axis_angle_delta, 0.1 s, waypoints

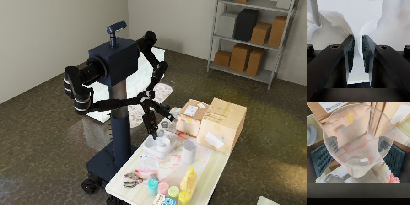R 481 34 232, 35 61 -72, 87 -50 -1, 60. L 371 -30 41, 35 -2 -94, -3 -100 1, 12. Camera 1215 -1298 1400, -46 68 -56, 83 56 0

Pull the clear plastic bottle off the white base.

right position: 0.0 0.1 1.3; rotation: 0.34 -0.90 0.27 0.5; gripper: 5.3
left position: -0.1 0.0 -0.1; rotation: 0.92 0.26 -0.31 0.5; gripper: 0.3
